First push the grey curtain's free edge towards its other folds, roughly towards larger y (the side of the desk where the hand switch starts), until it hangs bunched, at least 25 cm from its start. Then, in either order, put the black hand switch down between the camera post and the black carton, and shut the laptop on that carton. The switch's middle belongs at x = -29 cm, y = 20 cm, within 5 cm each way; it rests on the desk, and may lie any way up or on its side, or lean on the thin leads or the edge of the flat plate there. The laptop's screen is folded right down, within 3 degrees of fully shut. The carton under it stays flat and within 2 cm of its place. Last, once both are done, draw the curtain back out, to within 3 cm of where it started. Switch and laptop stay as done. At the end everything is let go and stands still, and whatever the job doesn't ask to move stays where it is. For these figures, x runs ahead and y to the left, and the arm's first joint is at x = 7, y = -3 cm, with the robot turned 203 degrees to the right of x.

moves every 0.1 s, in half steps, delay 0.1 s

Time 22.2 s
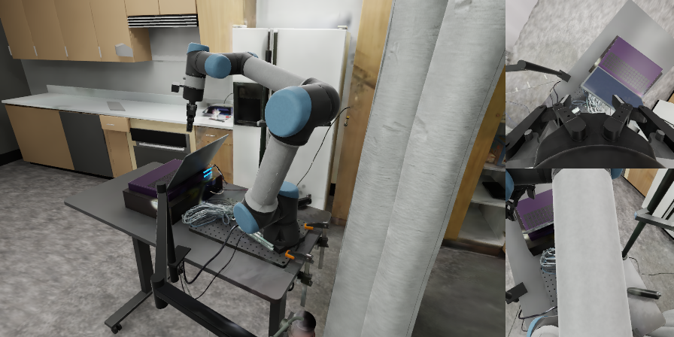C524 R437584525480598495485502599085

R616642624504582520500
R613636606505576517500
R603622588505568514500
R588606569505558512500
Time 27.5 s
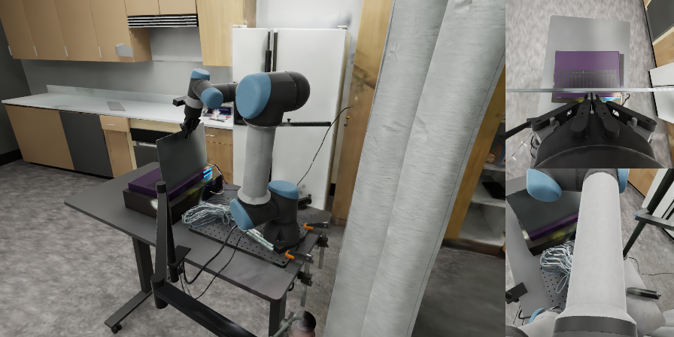C524 R421605567470594514542500591001

R451514520
R451514520
R451516520
R455514519
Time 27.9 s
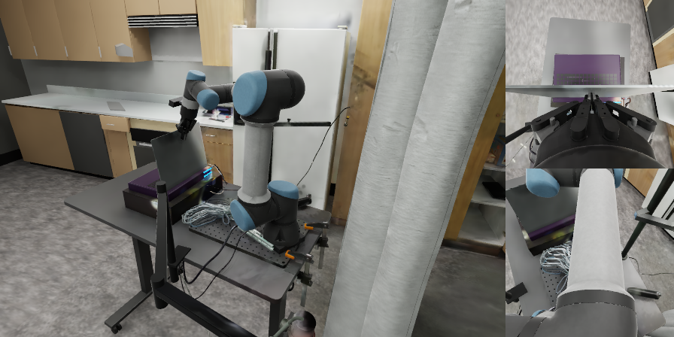C524 R416606570470594515542500591001

R456518517
R456520517
R456522517
R456524517
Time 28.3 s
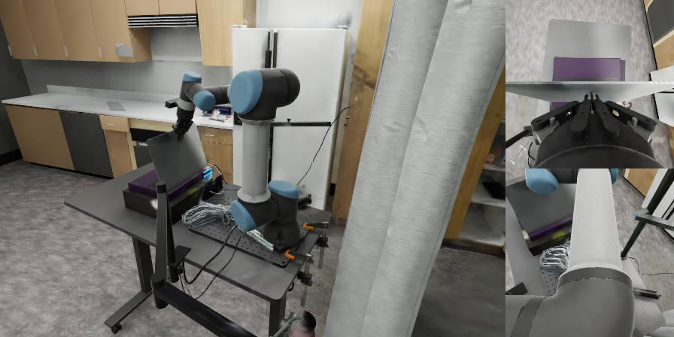C524 R412608572469594515542500591001

R455526516
R455526516
R455528516
R458526516
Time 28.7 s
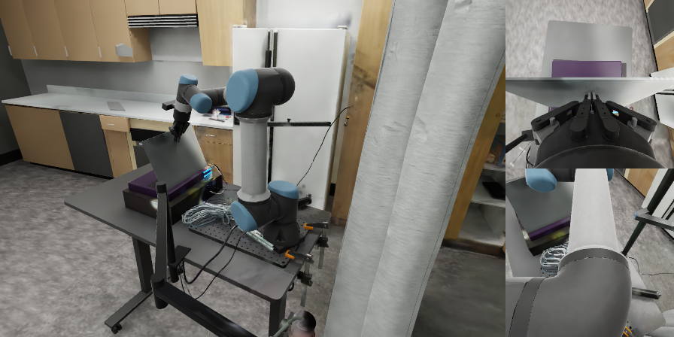C524 R407611574469594515542500591001

R459528515
R459530515
R459532515
R459534515
